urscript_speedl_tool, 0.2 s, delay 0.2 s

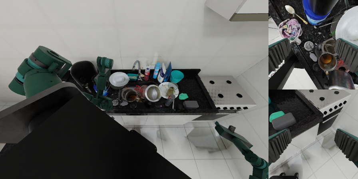R 702 746 142, 41 66 63, 83 1 -55, 80. L -282 660 503, -17 98 10, 44 -1 90, 80. Base. Head 34 56. Camera 959, -1 83 56, 100 1 0

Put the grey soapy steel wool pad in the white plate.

speedl(in_tool([-0.050, 0.000, 0.046, 0.00, 0.01, 0.00]), a=5) # right
rq_move(0) # right
speedl(in_tool([-0.015, -0.002, 0.069, 0.00, 0.00, 0.00]), a=5) # left
rq_move(0) # left
set_base([0.000, 0.000, 0.00])
set_head([0.00, 0.00])
